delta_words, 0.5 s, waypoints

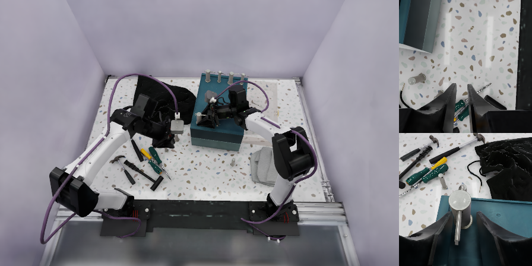R -12 801 530, -97 24 5, 6 1 100, 33. L -114 778 403, 72 70 2, 3 -1 -100, 13. Camera 979, -1 87 50, 100 1 0

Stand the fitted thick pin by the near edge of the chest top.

R left 1 up 4 away 1 tipaway 0 open 1 L up 1 tipaway 0 close 1
